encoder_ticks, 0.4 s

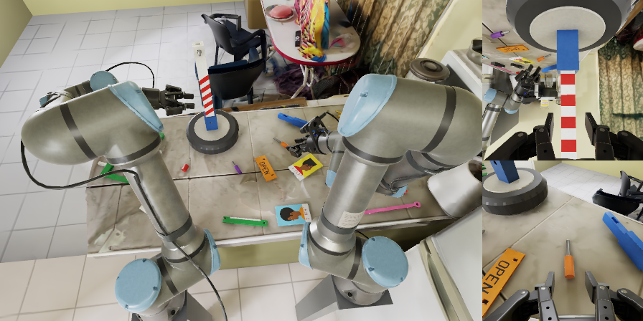R joints 67 -72 145 -186 -52 -54, 503 -194 51, 55 45 -71, 63 -78 -1, 47. L joints -65 -119 -89 -119 25 -31, 624 185 214, 8 -96 -26, 100 9 0, 47. Camera -155 49 945, 56 -3 -83, -9 -100 -3
2809,1228,3701,-71,1455,1432,47,1313,698,1033,696,2332,1693,47

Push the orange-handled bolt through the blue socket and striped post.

2859,1341,3651,-168,1435,1489,43,1313,698,1033,696,2332,1693,47
